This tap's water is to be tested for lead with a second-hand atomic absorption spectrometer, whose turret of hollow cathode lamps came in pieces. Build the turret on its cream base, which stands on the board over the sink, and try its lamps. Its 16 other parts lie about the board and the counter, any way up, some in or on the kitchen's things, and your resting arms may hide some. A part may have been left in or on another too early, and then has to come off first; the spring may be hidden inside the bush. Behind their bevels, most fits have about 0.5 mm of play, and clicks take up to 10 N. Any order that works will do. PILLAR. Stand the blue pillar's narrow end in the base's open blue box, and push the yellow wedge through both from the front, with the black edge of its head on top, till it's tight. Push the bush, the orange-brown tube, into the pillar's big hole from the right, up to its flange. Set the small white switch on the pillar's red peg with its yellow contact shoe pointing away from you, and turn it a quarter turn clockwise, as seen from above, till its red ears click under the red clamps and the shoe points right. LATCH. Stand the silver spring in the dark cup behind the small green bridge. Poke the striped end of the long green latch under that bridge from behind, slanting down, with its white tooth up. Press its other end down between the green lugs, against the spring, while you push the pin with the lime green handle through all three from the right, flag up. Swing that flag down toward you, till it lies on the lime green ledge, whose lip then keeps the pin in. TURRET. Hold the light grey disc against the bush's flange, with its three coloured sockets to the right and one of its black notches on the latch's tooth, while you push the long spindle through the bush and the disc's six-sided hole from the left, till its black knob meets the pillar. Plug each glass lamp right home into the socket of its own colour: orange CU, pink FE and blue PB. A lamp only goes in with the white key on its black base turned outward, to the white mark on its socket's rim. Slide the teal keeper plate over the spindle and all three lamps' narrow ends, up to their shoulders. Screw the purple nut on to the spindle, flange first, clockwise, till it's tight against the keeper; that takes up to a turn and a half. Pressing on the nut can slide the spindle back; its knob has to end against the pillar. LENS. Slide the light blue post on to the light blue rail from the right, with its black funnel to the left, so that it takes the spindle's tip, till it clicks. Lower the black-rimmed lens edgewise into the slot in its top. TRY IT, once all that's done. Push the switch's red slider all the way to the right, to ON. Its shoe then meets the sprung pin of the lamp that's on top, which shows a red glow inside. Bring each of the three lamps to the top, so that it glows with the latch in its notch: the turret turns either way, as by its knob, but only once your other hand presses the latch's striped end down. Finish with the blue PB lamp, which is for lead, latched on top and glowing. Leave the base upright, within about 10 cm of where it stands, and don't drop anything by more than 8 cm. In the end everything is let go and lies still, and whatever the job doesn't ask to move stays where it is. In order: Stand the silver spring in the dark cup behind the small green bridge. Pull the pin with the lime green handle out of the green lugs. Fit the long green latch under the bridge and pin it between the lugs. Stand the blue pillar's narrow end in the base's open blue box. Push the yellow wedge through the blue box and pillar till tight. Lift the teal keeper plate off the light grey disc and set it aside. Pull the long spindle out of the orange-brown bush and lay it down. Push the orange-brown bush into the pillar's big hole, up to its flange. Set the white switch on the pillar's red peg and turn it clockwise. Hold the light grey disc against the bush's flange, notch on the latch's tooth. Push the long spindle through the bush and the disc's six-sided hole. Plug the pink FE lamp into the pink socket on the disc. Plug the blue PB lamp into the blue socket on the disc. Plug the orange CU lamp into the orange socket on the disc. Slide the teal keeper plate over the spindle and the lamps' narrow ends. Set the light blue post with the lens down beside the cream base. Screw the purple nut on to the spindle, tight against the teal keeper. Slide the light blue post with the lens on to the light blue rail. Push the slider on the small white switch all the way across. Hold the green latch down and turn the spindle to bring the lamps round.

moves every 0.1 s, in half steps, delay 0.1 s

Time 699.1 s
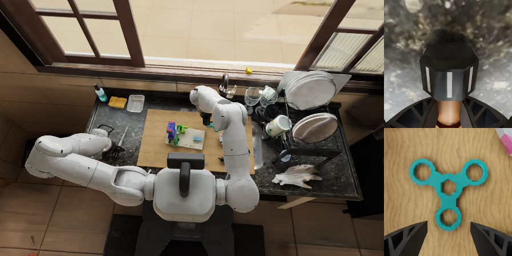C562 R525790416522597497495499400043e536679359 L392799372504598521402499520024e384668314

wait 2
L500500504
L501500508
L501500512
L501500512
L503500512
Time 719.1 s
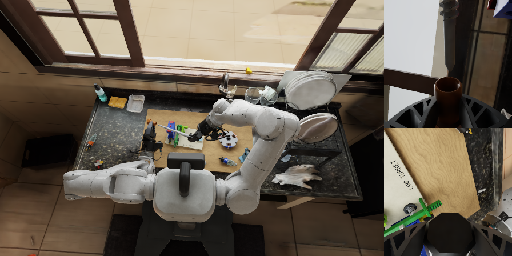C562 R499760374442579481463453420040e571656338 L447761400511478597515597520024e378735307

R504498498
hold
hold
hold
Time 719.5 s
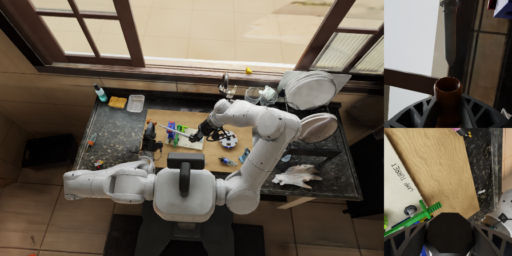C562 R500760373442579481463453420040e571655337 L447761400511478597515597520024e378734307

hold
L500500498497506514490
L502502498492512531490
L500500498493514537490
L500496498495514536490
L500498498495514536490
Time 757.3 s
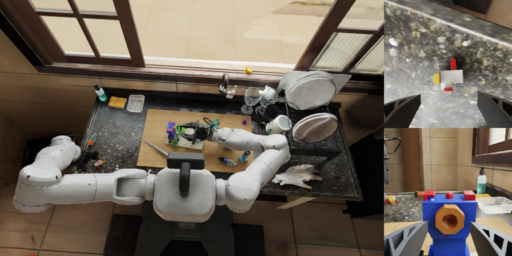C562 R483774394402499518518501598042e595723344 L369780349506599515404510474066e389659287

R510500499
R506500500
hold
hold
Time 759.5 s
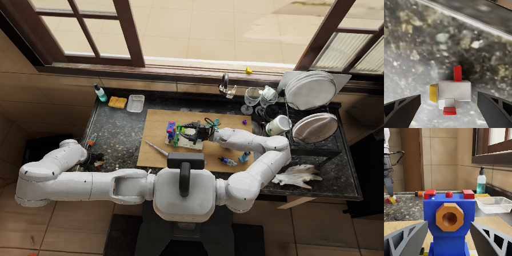C562 R484774394402499518518501598042e596723343 L370794351506598516405511470066e382668292

L498508498
L498508498
L498508498
L498508498
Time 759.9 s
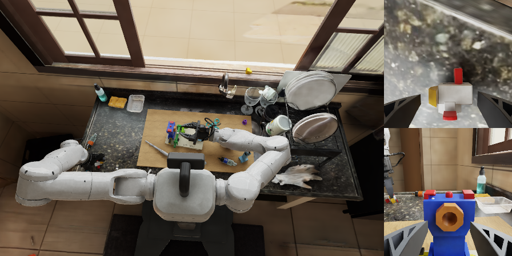C562 R484774394402499518518501598042e596723343 L370795352507598516405511470066e382669292

L496508500
L496508500
L498508500
L498508498
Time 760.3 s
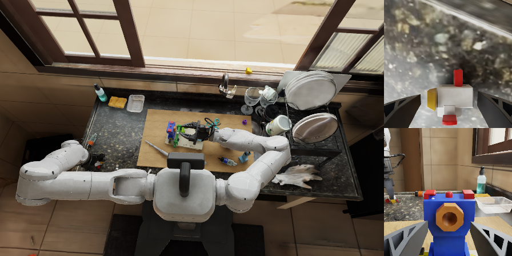C562 R484774394402499518518501598042e596723343 L370797352507598516405511470066e381670293

L498508498
L496510498
L498508498
L498504498500500502460
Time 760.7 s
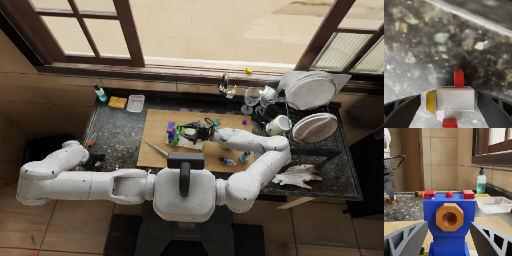C562 R484774394402499518518501598042e596723343 L370798352506598516405511470066e381671293

L498502498500500502460
L500502498500500500460
L498502498500500500460
L500502498500500500460
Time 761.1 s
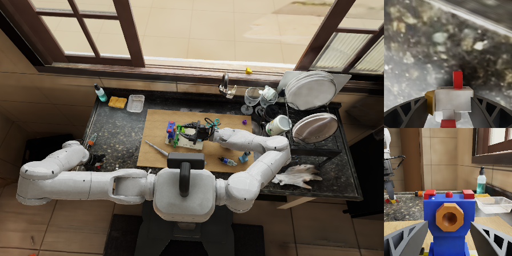C562 R484774394402499518518501598042e596723343 L370798352506598516405511470042e381671293

L500500498500500500460
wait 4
L500490498
L500478498
L498468502
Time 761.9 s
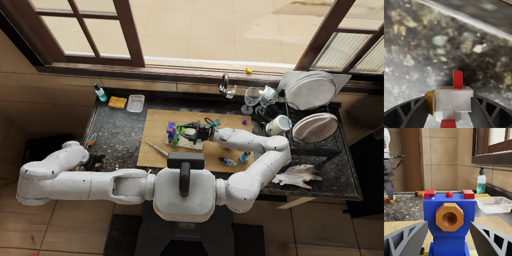C562 R484774394402499518518501598042e596723343 L370798351506599516405511470042e381670293

L498466506
L499466508
L501466508
L511474509498496496490
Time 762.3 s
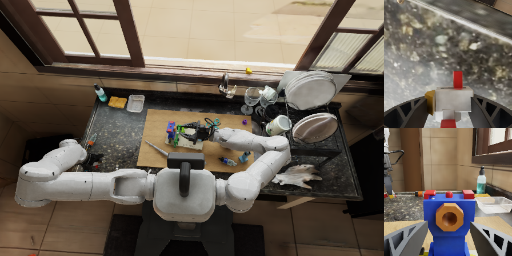C562 R484774394402499518518501598042e596723343 L370792351506599516405511470042e383667291

L523482510495490492490
L527488514495490490490
L529490510495490488490
L521492509495492492490
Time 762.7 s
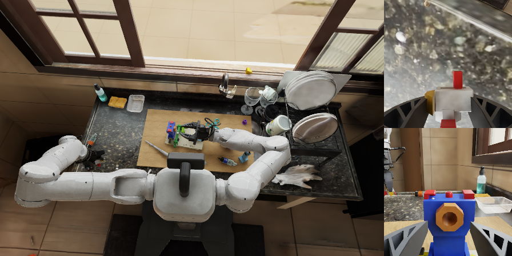C562 R484774394402499518518501598042e596723343 L374789352511599513408515463042e384666291

R502498498504498498500 L521492509496492494490
R504496498508498495500 L527490510495492492490
R504492498510496493500 L529490510495492492490
R504492498510496493500 L529492508495492492490
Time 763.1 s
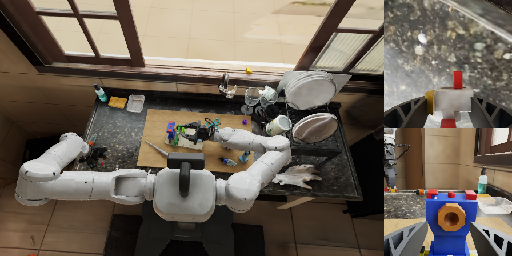C562 R485773393401501516516497599042e596722342 L379787353516598510412518457042e384665293

R506492500512496493500 L531492508495494492490e508486522
R506494498510496493500 L529490508495494492490e510484523
R504494500506498494500 L518492505496494496490
R504494500506498496500 L518492505496496496490
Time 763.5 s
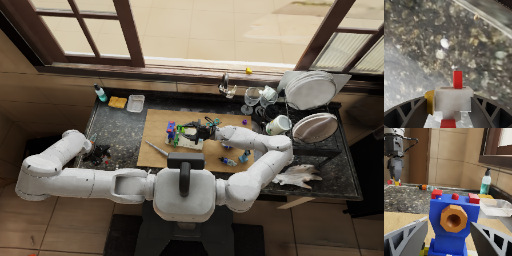C562 R486772392401504513513490599042e597720342 L385786354521598507415522452042e385664296

R504492498508498495500 L525492506496496494490
R506492498508496495500 L529490508496494494490
R506490498508496493500 L529490508496494494490
R506492498510496493500 L529490508496494494490e514482523
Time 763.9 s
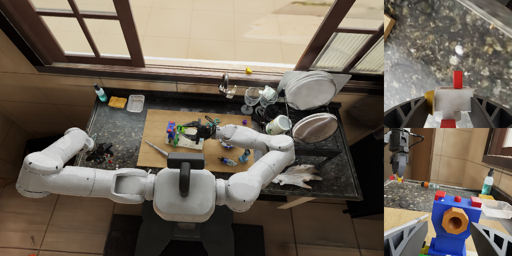C562 R486771392401507511510485598042e598718341 L389784355524597505418523447042e386662298

R506490498510496495500 L529490506496494494490e516480525
R506490498508498495500 L528490504494494496490
R504492498506498496500 L522492504496496496490
R506492498506498496500 L523492506496496496490
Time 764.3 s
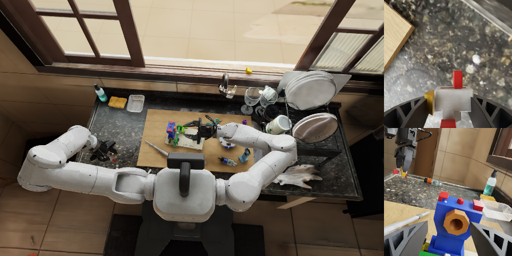C562 R488769391401510509507478597042e600716340 L395783356528596503422524443042e388660302

R506492498508496495500 L527490506496494496490
R508490495508496495500 L529490508496496494490
R506490496508496495500 L527490508496496494490
R508490495508496493500 L527490508496494496490e516486523
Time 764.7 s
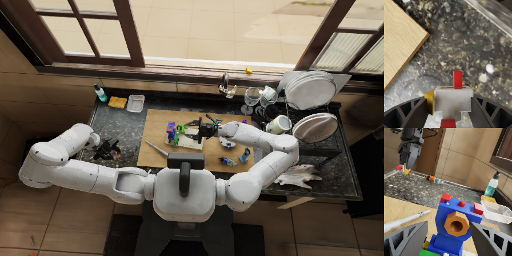C562 R489767390401513507503473596042e601714340 L400781357531595501425525439042e389658304

R506490496508494493500 L529490506496494496490e518484523
R506488496508494495500 L529490506494496496490
R506492498508496495500 L525492506496496496490
R508490495508496495500 L525492506496496496490
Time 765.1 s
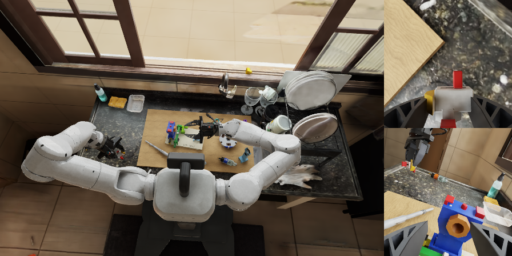C562 R490766389401517504499468595042e602712339 L406779358534594499428525435042e392656308

R508488495508496495500 L529492506496496496490
R508488495508496495500 L529490506496496496490
R508488495508496495500 L529490506494496496490
R508488495508496495500 L529490508494496496490
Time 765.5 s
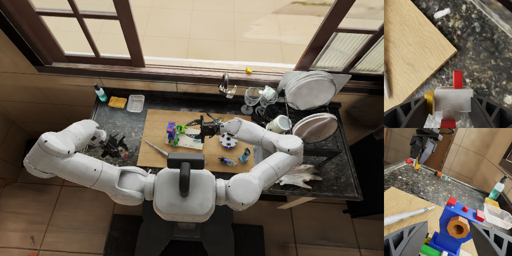C562 R492764388402520502495463593042e603710337 L411778359537593498432525431042e394655310

R508488495508494495500 L529492506496496496490
R508488495508494495500 L529492506496496496490
R506488498508496497500 L527492506496498496490
R506488496508496497500 L527492506496498496490
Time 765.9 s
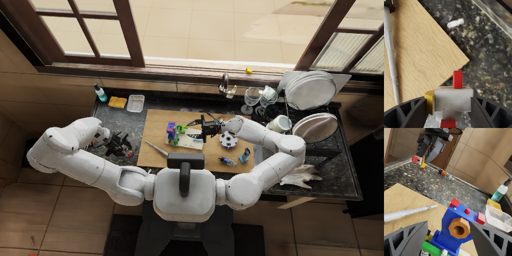C562 R493762387403523500490459590042e604709336 L417776360540592496435525428042e397653314

R506486496508494495500 L529492506496496496490
R506484496508494495500 L530490506494496496490
R508486495510496495500 L529490506494496496490
R508488495508496495500 L529492506496496496490e500500504
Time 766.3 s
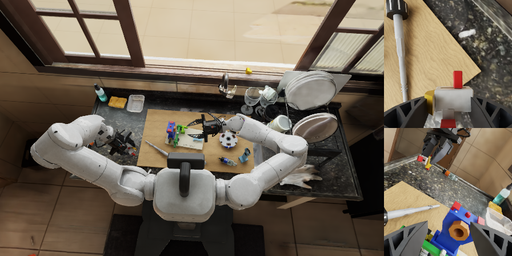C562 R495760386403526497485454588042e605707335 L422774361543590494438524425042e399652317

R508486495508494497500 L529492506496496496490e498502502
R508484495508494497500 L535488508496496494490
R506486498508496497500 L529490508496498496490
R506486498508496495500 L526492504496498498490
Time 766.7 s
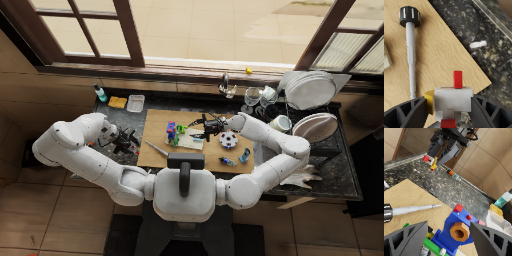C562 R496758385404528495481450584042e606706333 L428773362545589492441523422042e400651318

R506488496508494495500 L529492506496496496490e500502504
R508486495508494497500 L529492506494496496490e496504504
R508486495508494497500 L533490508496496494490
R508486495510494497500 L531490510496496496490
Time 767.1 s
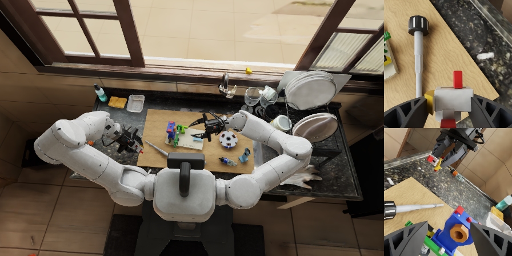C562 R498756384405531493476446581042e607704332 L433771363548587490444521420042e401651320

R506486496510494497500 L529490508494496496490
R508486495508494495500 L529492506494498496490e498504506
R506486496506494496500 L527492506496498498490e492506501
R506486498508494497500 L531490508498496496490
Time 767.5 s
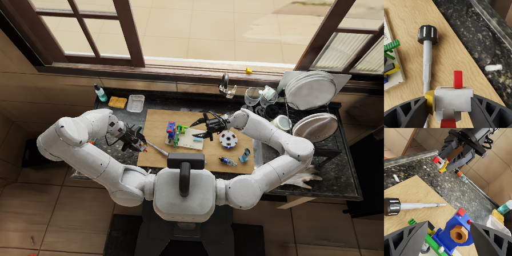C562 R500754382407534490471443577042e607703331 L438770364549586487447518417042e402651322

R506488496508494497500 L531490508496496494490
R506488496508494497500 L531490508494496496490
R506486496508494497500 L529490508494496496490
R508486495508494497500 L529490506496498496490e501502508
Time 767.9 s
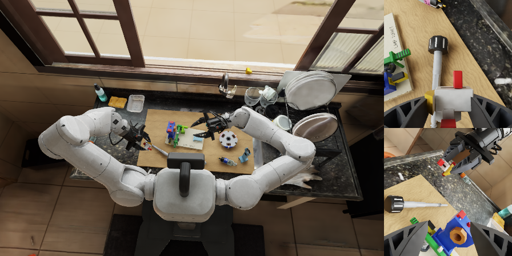C562 R501752381408537488466440573042e608702330 L444768365553584486451517415042e403651323

R508486495508492497500 L529492506496498496490e498504506
R506488496508492497500 L533490508496496496490
R506488500508496497500 L527492508496496496490
R506488498508496497500 L527492506496498496490
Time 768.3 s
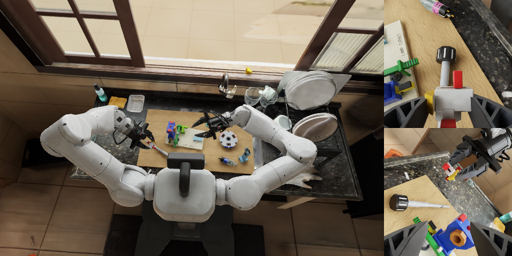C562 R502750380409539485462437568042e608701329 L450766366555582485453515413042e404651325

R506488496508494497500 L529492508494496496490
R506488496508492497500 L531490508494496498490
R506488498508492497500 L529490508494496498490
R506488500508494497500 L530490506494498496490
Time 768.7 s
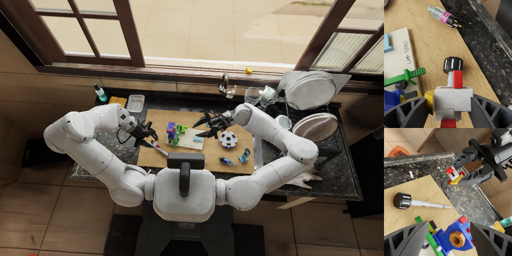C562 R504748379411542483457435563042e608700329 L455764367557580483456512411042e406651327

R506488498508494497500 L531492508494498496490
R506488498508492497500 L531492508494496496490
R504490498508494497500 L527492506496496496490
R504492500508494497500 L527492506496498496490
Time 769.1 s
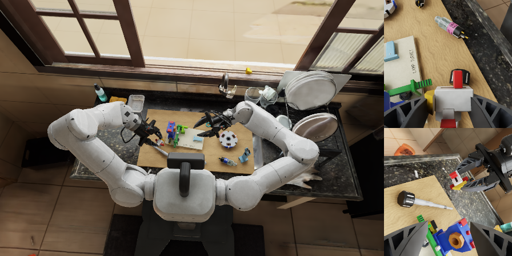C562 R505746378413544481453432557042e608699328 L461763368560578481459509409042e408651330

R504490496506492498500 L529490506494496496490
R504490498508492497500 L531490508494496496490
R502490500508494497500 L530490506494498496490
R504492500508494497500e500506500 L530492506494498496490
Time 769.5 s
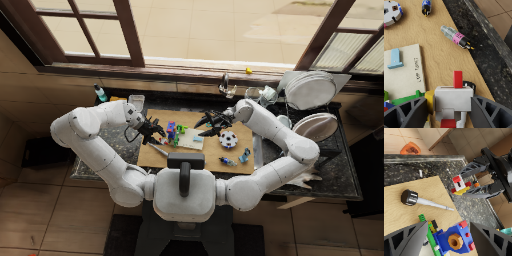C562 R506745378414547479449431551042e608698328 L466761369562575479462506408042e409652332

R504490498508492497500e500508502 L530492506492496497490
R504490498506492498500 L530490506492496497490
R504492500506494500500 L529492506494498498490
R500496500506496500500 L529492506494498498490
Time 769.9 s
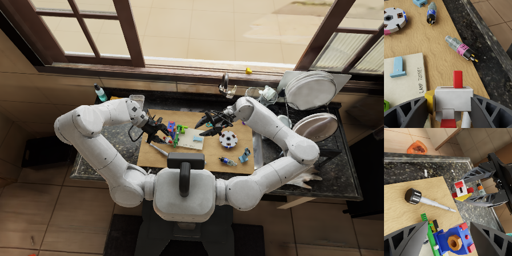C562 R507744377417550476445430545042e608699329 L471759370564573477465502406042e411652334

R496498498504496498500 L530490506494496496490
R494498496504496500500 L531490508494496494490
R494498496504494500500 L530490506492496497490
R494498496504494500500 L530492506492496497490
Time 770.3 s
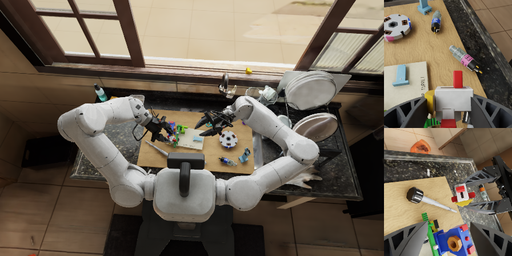C562 R507744376418551475443429541042e608699329 L477758371567570476468497405042e412653337

R494500496504496498500 L532490506492496497490
R494500496504496498500e498512504 L530490506492496497490
R494498496504496500500e498514504 L527492506494498496490
R496498498 L527492506492498497490
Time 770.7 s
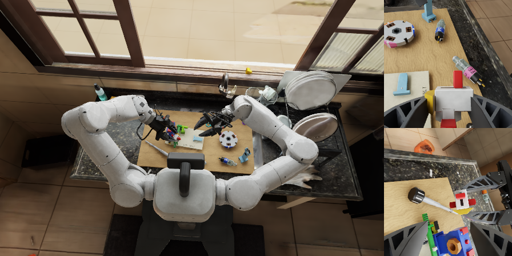C562 R506744376419553474441428537042e607699330 L482756372569568474471492405042e414654339

L530490506490496495490
L530490506492496495490
L526492504492498497490
L526492504492498497490
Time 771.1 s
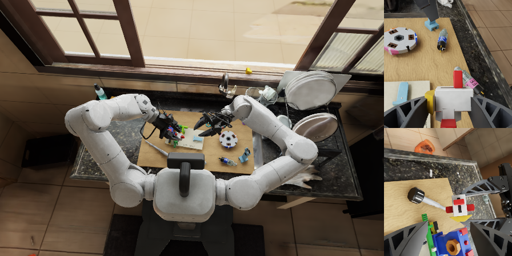C562 R506744376419553474441428537042e607700330 L487754373571564471473487404042e415656342

L524494504492496497490
L522494502494498496490
L520494503496498496490
Re500514500 L514494503
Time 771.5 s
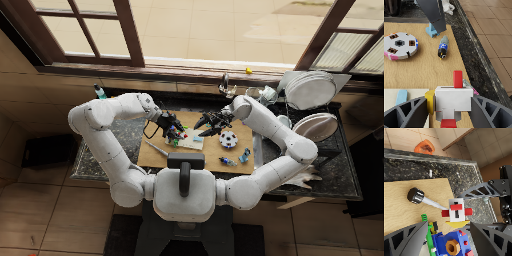C562 R506744376419553474441428537042e607700330 L491753374573561470475483405042e416657344

Re500516500 L514494503496498498490
L516494503494498498490
L516494503494498496490
L514494503494498496490e497512508
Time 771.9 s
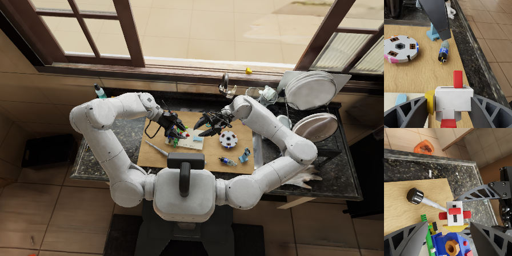C562 R505744376419553474441428537042e608702330 L493753374574559469477480405042e416658345

L512496501494500498490
L512494503496500496490
L512494503496498496490
L512494501
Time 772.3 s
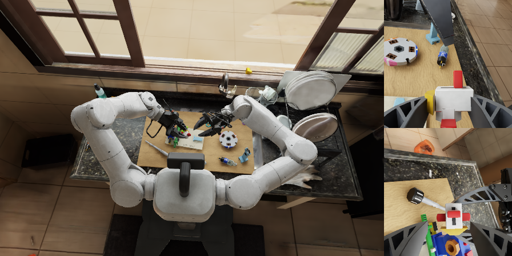C562 R505744376419553474441428537042e608702330 L495752375575557467477476406042e416659347

L512494501496498498490
L512494503
Re500514500 L510496501496500498490
Re500516500 L510496501
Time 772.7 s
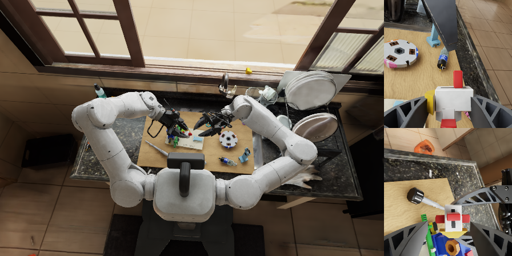C562 R506744376419553474441428537042e608702330 L496752375576556467478474406042e417660347

L512496501496498496490
L512494501
L510496501496498498490
L510494503
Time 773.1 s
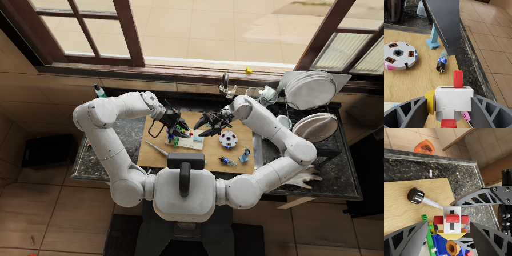C562 R506744376419553474441428537042e608704330 L498751375577554466479472406042e417661348

L508496501
L506496502
L506496502
L506496502
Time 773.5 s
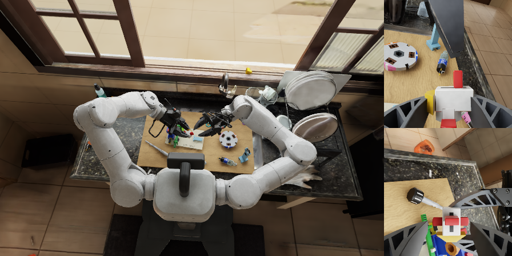C562 R505744376419553474441428537042e608704330 L498751375577554466480471407042e417661348

L504496500
L504498500
L504498500
hold
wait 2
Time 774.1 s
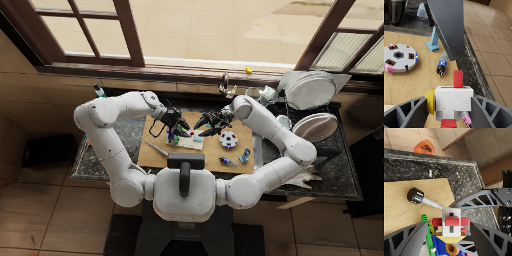C562 R506744376419553474441428537042e608704330 L499751375577553466479471407042e417661349

hold
R492500501500498498500
R484502501500496496500
R476506498
R476512496
R483508493
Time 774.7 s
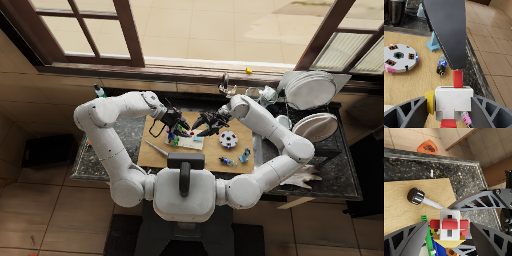C562 R503745376421554473439429536042e606704333 L499751375577553466479471407042e417661349

R483508493
R482510495
R481510491
R490504495
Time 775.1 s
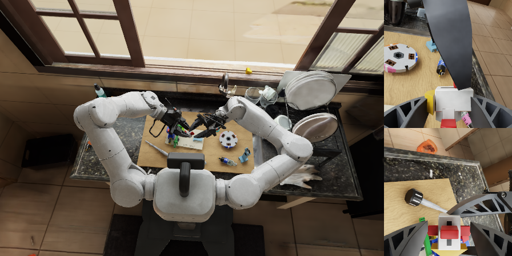C562 R500747375421554473439429536042e605704334 L499751375577553466479471407042e417661349

R492504495
R488506497
R486508495
R485508493e496514504
